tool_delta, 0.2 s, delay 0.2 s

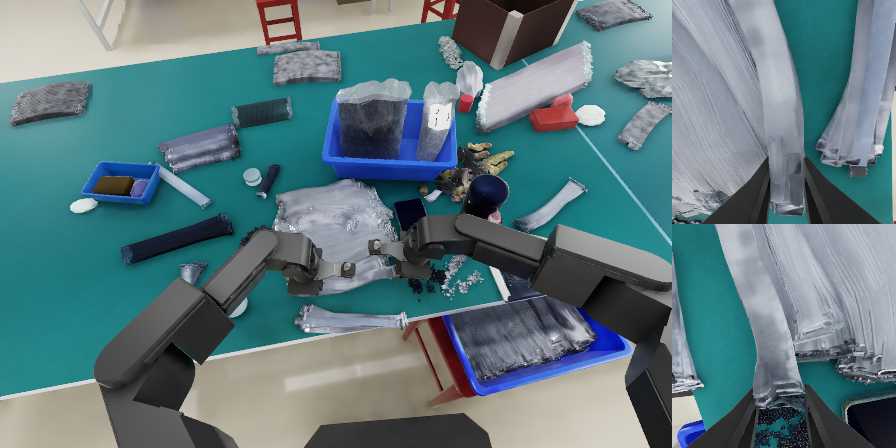R 115 741 333, -27 96 2, 5 0 100, 34. L -84 738 300, 11 99 5, -7 5 -100, 23. Base. Camera 795, -4 85 53, 100 4 0

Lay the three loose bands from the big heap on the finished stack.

R499494498499500502466 L501504500500500502477 B500500500
